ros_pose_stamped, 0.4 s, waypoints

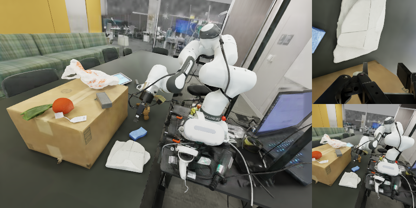R 380 156 196, 11 66 -75, -22 75 63, 47. Camera 195 657 654, 15 -83 -53, -95 -27 16
pose: {position: {x: 0.3804, y: 0.1560, z: 0.1959}, orientation: {x: -0.083, y: 0.931, z: 0.345, w: 0.090}}
gripper: {position: 0.0467}

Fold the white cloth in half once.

pose: {position: {x: 0.3587, y: 0.1449, z: 0.2174}, orientation: {x: -0.088, y: 0.958, z: 0.264, w: 0.067}}
gripper: {position: 0.0466}
